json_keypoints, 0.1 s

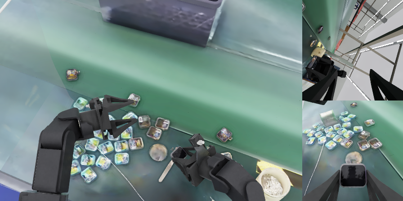R 483 75 90, 24 81 -53, 93 -36 -13, 42. L 513 236 185, 62 -78 -3, 44 32 84, 56. Camera 108 7 1054, 46 19 -87, 39 -92 0
{"right": {"points": [455.0, -22.9, 153.9, 454.5, 85.9, 94.4, 512.2, 63.7, 86.1]}, "left": {"points": [438.8, 330.0, 187.7, 529.9, 248.1, 216.6, 496.8, 224.0, 152.4]}}

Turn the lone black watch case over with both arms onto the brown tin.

{"right": {"points": [459.9, 9.8, 155.7, 456.7, 96.9, 69.3, 506.1, 81.6, 67.5]}, "left": {"points": [438.7, 330.2, 187.8, 530.2, 248.5, 217.2, 496.5, 224.0, 152.0]}}
